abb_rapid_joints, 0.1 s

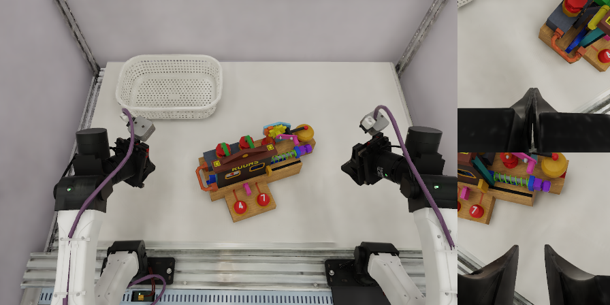R joints -4 44 56 -53 -31 -21, 213 -238 234, 67 48 -57, 55 -83 -6, 33. L joints 2 44 58 -56 28 19, 204 247 230, 67 -44 -60, -51 -86 7, 0. Camera -182 46 958, 50 1 -86, 1 -100 -1
T_ROB_R: MoveAbsJ [-3.9,44.2,55.9,-52.8,-31.4,-20.6], vmax, fine, tool0;
T_ROB_R: g_MoveTo 32.6;
T_ROB_L: MoveAbsJ [2.5,43.8,57.7,-56.4,27.9,19.3], vmax, fine, tool0;
T_ROB_L: g_MoveTo 0.0;

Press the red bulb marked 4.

T_ROB_R: g_MoveTo 32.5;
T_ROB_L: MoveAbsJ [3.0,43.3,57.6,-55.1,29.3,19.9], vmax, fine, tool0;
